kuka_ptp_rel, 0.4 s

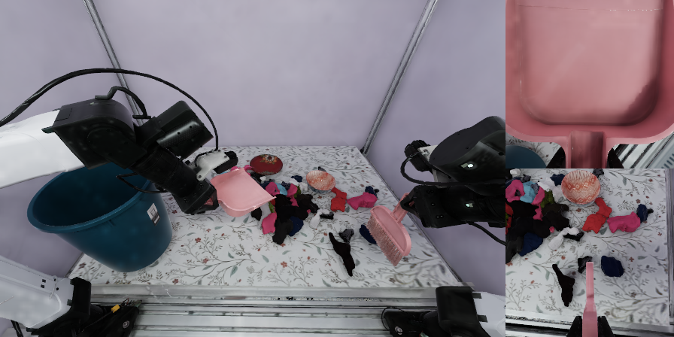R joints 59 56 75 -88 29 44, 151 -299 283, 60 2 -80, 14 -99 7, 8. L joints -58 85 88 -68 -3 -7, 184 115 250, 27 -33 -90, -78 -62 -1, 25. Camera -92 8 579, 77 2 -64, 2 -100 -1

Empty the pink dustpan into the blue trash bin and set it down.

R: PTP_REL {A1 -0.09, A2 -0.01, A3 0.06, A4 -0.16, A5 0.24, A6 0.17}
R: GRIP(0.0)
L: PTP_REL {A1 -5.09, A2 6.36, A3 -1.00, A4 6.71, A5 0.33, A6 0.11}
L: GRIP(0.0)
